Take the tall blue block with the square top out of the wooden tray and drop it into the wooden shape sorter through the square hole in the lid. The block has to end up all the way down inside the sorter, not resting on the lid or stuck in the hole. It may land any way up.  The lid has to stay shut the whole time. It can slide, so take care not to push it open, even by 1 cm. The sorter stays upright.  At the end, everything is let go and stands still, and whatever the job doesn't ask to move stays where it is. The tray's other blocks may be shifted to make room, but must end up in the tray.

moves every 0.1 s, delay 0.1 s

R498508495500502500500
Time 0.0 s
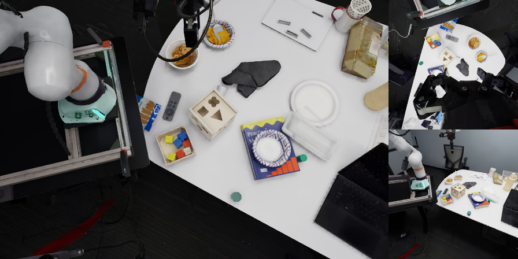C576 R499634346506600504501496600088e375566330

R497515491500505500500
R494528482500509501495
R493537475500513500495
R490549466499516500492
R488557460499517500500
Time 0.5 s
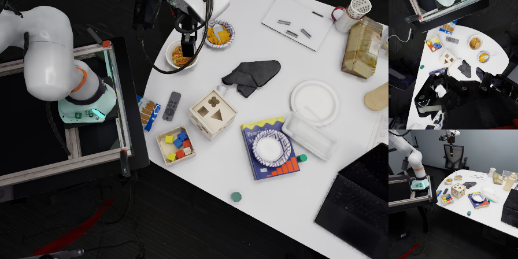C576 R497642343504600504509496600083e375566331

R485564457498517499493
R484567455498517499500
R484570456498517499494
R484571456498517499500
R485572457498517500494
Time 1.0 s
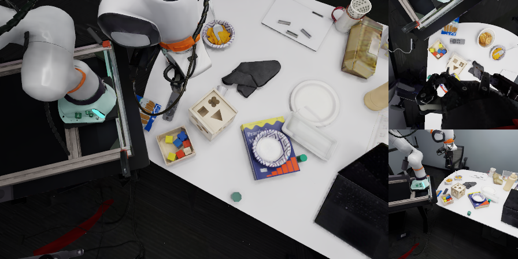C576 R492666328503600503528496596074e376566333

R486573457498516501500
R487574458498516501493
R489576459498516501500
R489577460498517502493
R489579461498517502500
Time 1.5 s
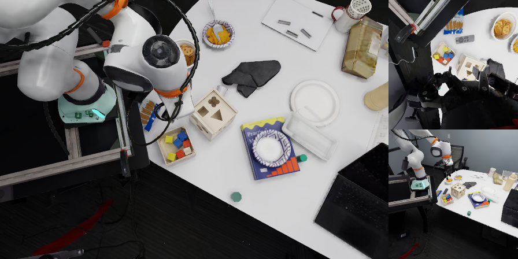C576 R487693314504600502546496588065e389563334

R490581463498517503493
R491583464499516503500
R493580469499516503493
R495577472499516503500
R499568477498512503495
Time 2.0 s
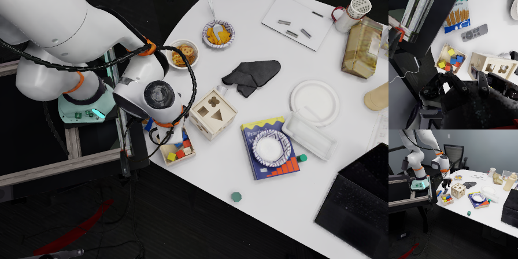C576 R482720304503600502565497576056e420563328

R504560483498509503500
R506547487499505502500
R506536490499503501500
R507522491
R507511493
